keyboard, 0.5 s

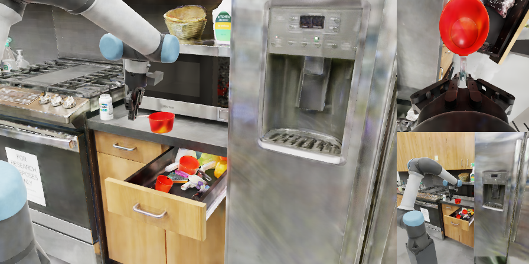R -225 390 1149, -16 99 5, -22 1 -98, 14. Camera 496, 0 37 93, 100 0 0

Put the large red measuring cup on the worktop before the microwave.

> a17 f18 w71 q27 l1 x14
